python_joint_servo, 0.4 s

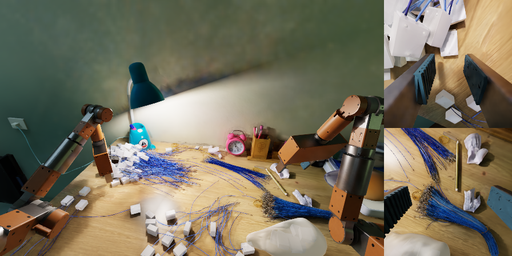R joints 157 -82 -83 -92 7 139 -15, 547 -347 158, 37 7 -93, 18 -98 -1, 88. L joints -147 -87 115 -70 -26 120 36, 618 341 52, 1 0 -100, -88 -47 0, 32. Torso joints 0. Base. Camera 51 3 574, 88 0 -47, 0 -100 0
right.servo_j([2.746, -1.433, -1.451, -1.607, 0.127, 2.421, -0.256])
right.gripper.move(0.088)
left.servo_j([-2.558, -1.511, 2.008, -1.217, -0.461, 2.093, 0.632])
left.gripper.move(0.032)
torso.move(0.000)
base.move(0.000, 0.000, 0.000)

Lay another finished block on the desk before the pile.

left.servo_j([-2.546, -1.528, 1.989, -1.215, -0.428, 2.097, 0.535])
base.move(0.000, 0.000, -0.001)
